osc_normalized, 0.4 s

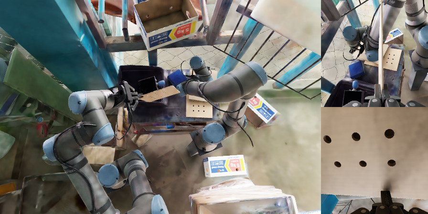R 470 -484 627, 20 -36 -91, 60 78 -18, 0. L 248 14 1114, 8 -70 -71, -98 7 -18, 4. Camera -101 50 2031, 28 -11 -95, -36 -93 0

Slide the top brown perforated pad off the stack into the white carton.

[0.000, 0.000, 0.000, 0.000, 0.000, 0.000, 1.00, 0.145, -0.018, 0.201, -0.254, 0.086, 0.363, 1.00]
